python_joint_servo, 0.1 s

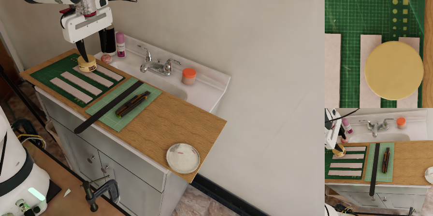R joints -9 -1 30 -139 -6 141 -18, 463 166 101, 3 -2 -100, 100 -1 3, 82. Camera -36 -420 533, 63 34 -70, 53 -85 7
arm.servo_j([-0.158, -0.009, 0.521, -2.425, -0.106, 2.462, -0.307])
arm.gripper.move(0.082)

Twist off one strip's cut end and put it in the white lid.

arm.servo_j([-0.238, -0.060, 0.418, -2.483, -0.022, 2.468, -0.540])
arm.gripper.move(0.041)
